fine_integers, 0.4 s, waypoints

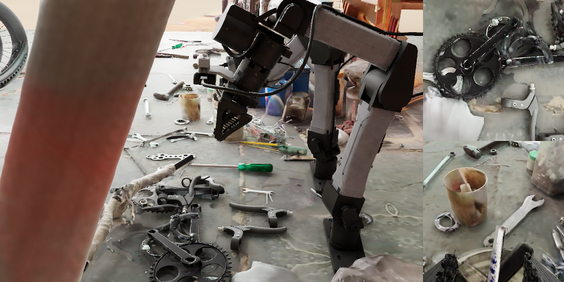R 325 -516 189, 48 -82 -33, -86 -51 1, 45. L 275 218 314, 47 2 -88, 1 -100 -1, 94. Camera 206 1013 612, 10 -92 -38, -99 -11 0
32546,-51636,18927,18900,-10780,13367,4491,27467,21783,31442,-30368,-192,-7525,9400

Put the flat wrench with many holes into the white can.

33178,-49046,22073,21030,-10158,12727,4618,27467,21767,31454,-30372,-183,-7533,9400
